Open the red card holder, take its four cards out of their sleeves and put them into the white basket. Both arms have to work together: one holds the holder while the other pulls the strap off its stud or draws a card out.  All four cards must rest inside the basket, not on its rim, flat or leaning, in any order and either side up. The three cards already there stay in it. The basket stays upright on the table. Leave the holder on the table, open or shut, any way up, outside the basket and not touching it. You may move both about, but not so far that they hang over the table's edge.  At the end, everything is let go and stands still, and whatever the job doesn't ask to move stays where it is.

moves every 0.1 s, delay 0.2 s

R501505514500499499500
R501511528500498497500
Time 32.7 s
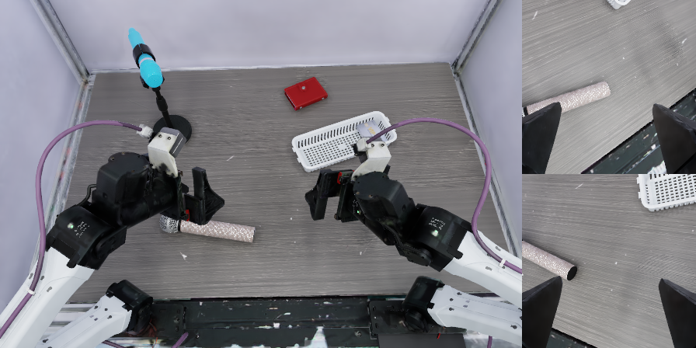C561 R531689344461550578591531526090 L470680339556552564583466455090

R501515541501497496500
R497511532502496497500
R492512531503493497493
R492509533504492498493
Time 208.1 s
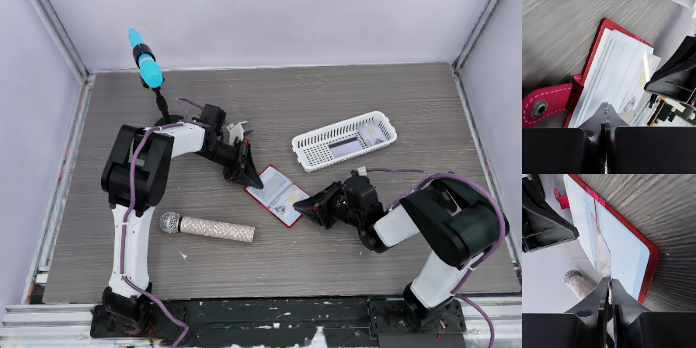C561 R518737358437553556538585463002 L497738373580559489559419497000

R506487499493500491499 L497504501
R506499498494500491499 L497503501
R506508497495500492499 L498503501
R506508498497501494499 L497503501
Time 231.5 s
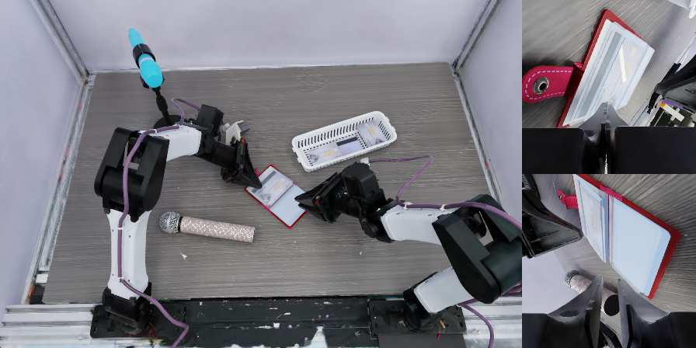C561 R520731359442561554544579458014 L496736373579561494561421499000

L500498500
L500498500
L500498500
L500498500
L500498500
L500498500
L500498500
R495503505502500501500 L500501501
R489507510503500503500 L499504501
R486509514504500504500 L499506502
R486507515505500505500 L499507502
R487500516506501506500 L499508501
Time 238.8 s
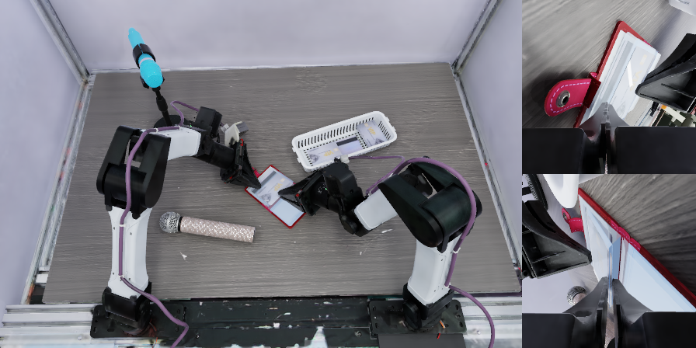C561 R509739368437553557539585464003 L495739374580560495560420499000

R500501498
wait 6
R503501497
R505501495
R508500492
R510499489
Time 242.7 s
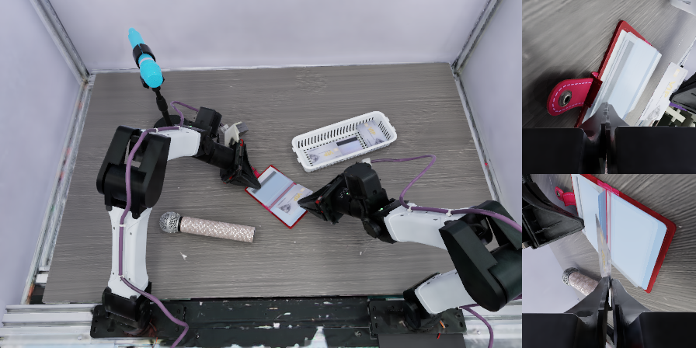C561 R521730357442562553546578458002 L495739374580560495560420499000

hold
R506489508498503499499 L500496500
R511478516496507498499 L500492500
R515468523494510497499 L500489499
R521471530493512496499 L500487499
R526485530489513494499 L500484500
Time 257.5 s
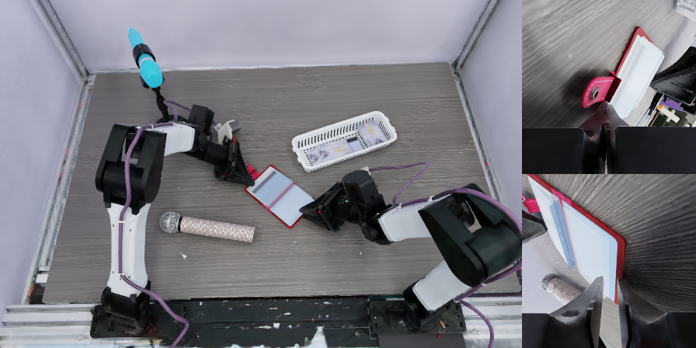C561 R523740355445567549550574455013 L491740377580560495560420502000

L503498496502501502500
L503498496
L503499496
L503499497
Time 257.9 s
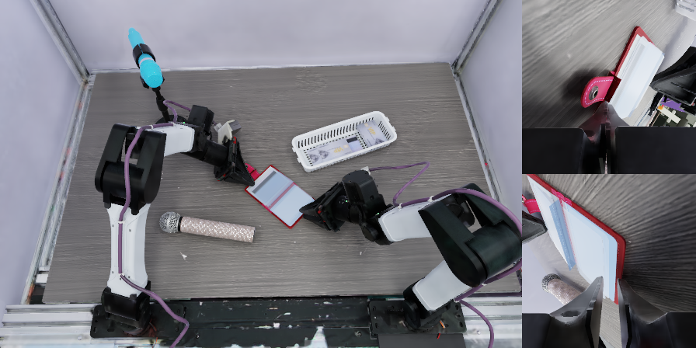C561 R523740355445567549550574455013 L491740377580560496560420501000

L502499497
L502499497
L502499497
L502499497
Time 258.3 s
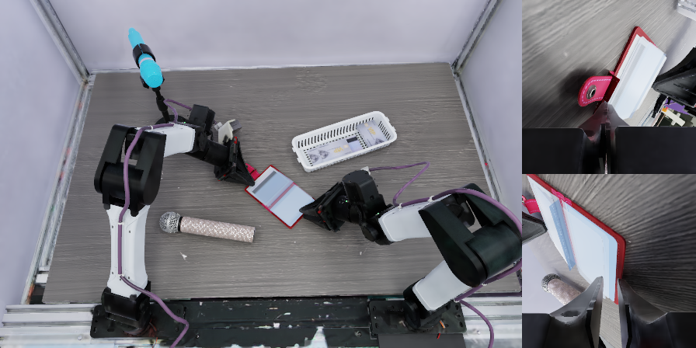C561 R523740355445567549550574455013 L491740377579562497562421500000

L502499498
L502499498
L501499499
L501499499
L501499499
L501499499
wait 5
L502499498
L503499497
L504499496
L504499496
L505499495
L506499494
L506499494
L506499494
L506500494
L506500494
L506500494
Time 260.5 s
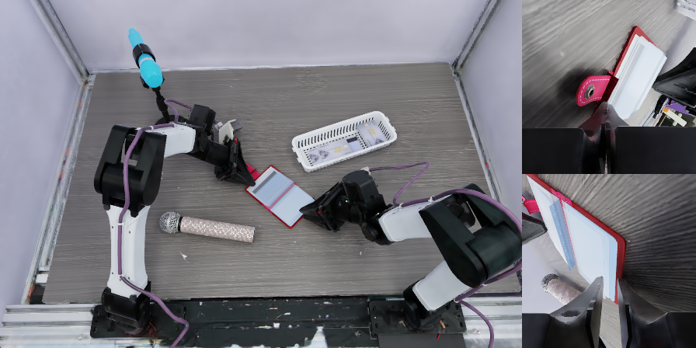C561 R523740355445568549550574454013 L491740377578562497562422499000

L506500494
L506500494
L506499494
L506500494
L506500494
L506500494
L506500494
L506500494
L507500493
L508499493
L509499492
L509499491
L509499491
L509499491
L509499491498501499500
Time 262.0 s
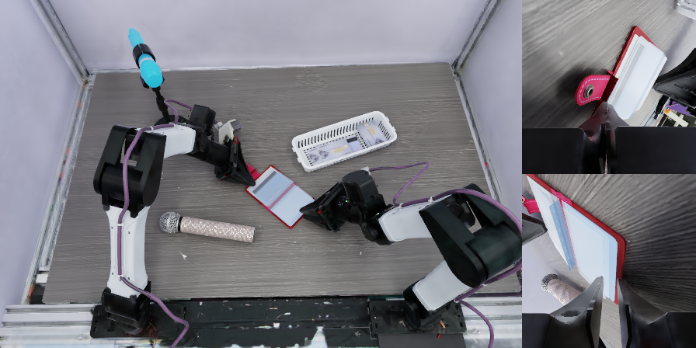C561 R523740355445568549550574454013 L491740377578563498563422499000

L509499491497501498500
L509499491497501498500
L509500491497501498500
L509499491497501498500
L509499491497501498500
L509499491497501498500
L509499491497501498500
L509499491497501498500
L509499491497501498500
L509500491497501498500
L510500490497501498500
L512500488497501498500
L513499488497501498500
L514499487497501498500
L513500487497502498500
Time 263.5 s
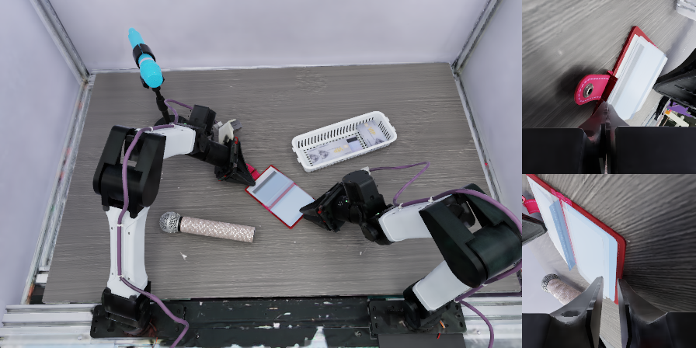C561 R523740355445568549550574454013 L491740377578563499563422498000

L511502486496502499500
L502502495
L496502502
L497502502
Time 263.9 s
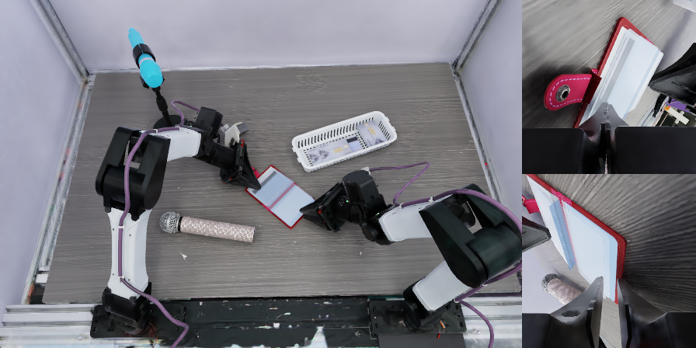C561 R523740355445568549550574454013 L495739374578562496562422498000

L497502502
L497502502
L497502502
L497502502
L497502502
L497502502
L497502502
L497502502
L497502502
L498502502
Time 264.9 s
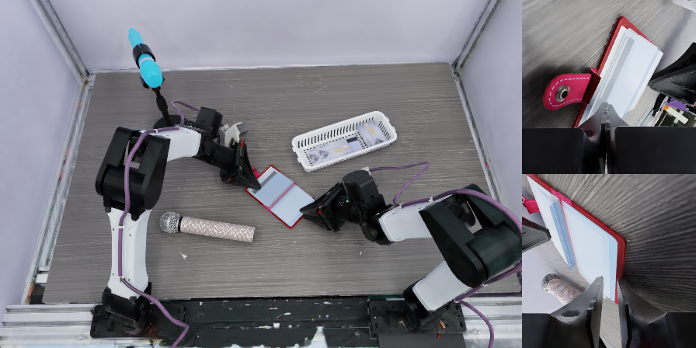C561 R523740355445568549550574454012 L495739374578562495562421498000

L498502503
L499502503
L499502503
L499502503
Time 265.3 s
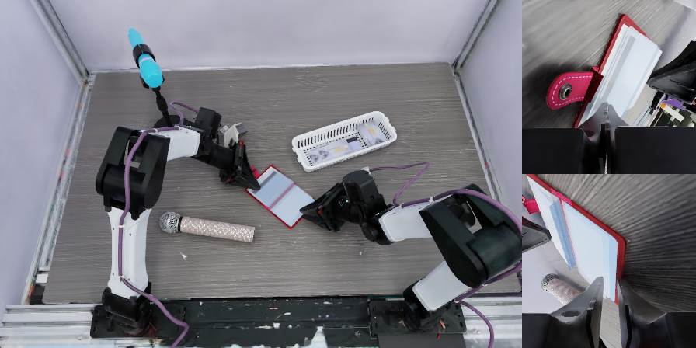C561 R523740355445568549550574454012 L495739373579561494561421500000

L499502503
L498493504502502506514
L498483504503504511512
L500480504504507517527
L501482503506511522517
L502489498507513525529
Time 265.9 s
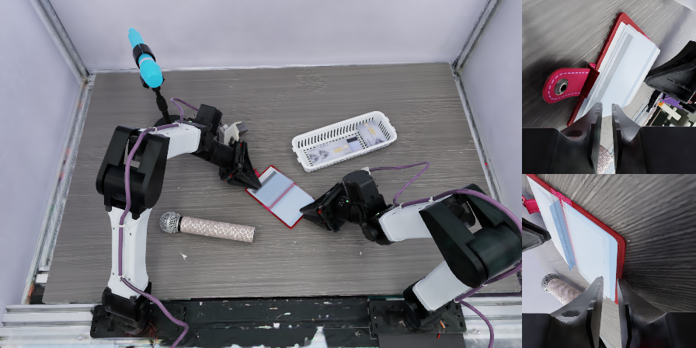C561 R523740355445568549550574454012 L495737374577563492564423502013

L500497494507514527518
L496505491506513529528
L494507491506513530517
L493507494507513530528
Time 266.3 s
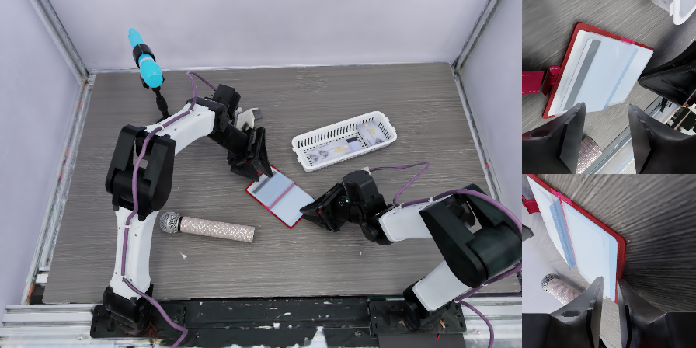C561 R523740355445568549550574454012 L499730376564576489576435489046

L493506496508514529517
L492508496509513526525
L490511496508511523514
L489511496508510521510
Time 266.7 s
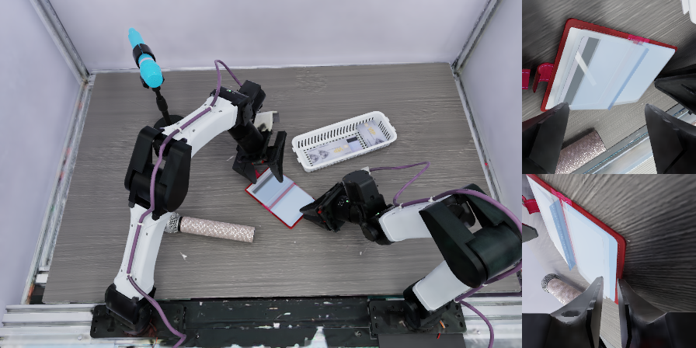C561 R523740355445568549550574454012 L501732374543589485586455477077

L489509501508508517500
L491505504508507512500
L492501505507505508500
L493499507506504505500
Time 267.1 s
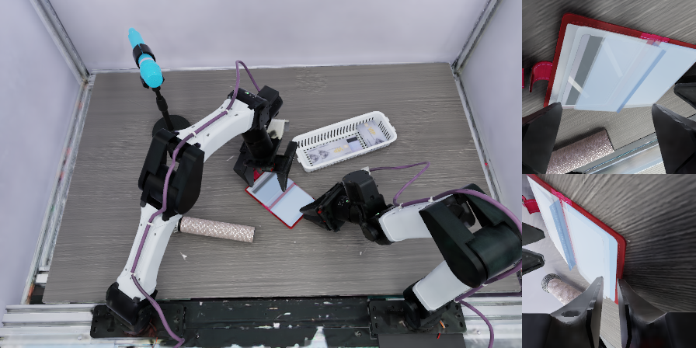C561 R523740355445568549550574454012 L501735371526595485590470469089

L494498507505503504500
L495498507505503503500
L496498506504503503500
L497499503503502502500
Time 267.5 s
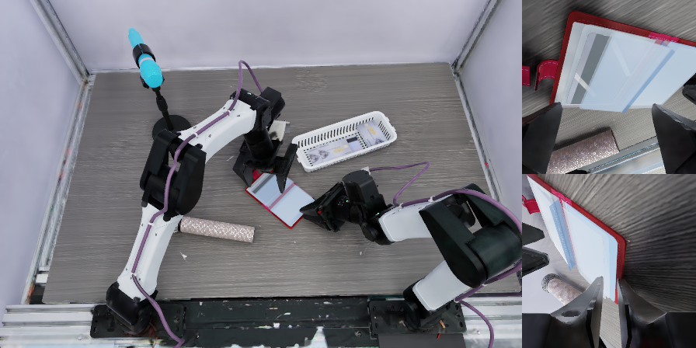C561 R523740355445568549550574454012 L500735371523596486591474467089

L499499502
hold
hold
L502500499
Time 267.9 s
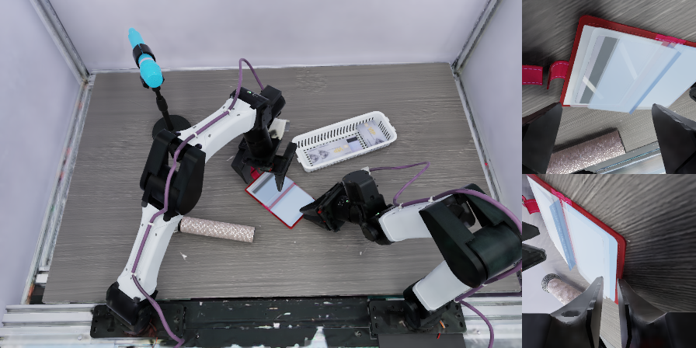C561 R523740355445568549550574454012 L498735373520597489591477464089

L502500499
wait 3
L502503499
L504506498
L504507498
L503509497
L502509497
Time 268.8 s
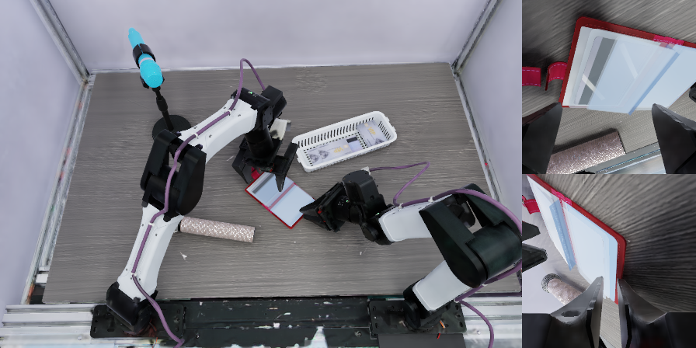C561 R523740355445568549550574454012 L499735373520597489590477463089

L500510497
L500509497
L500509497
L501507496
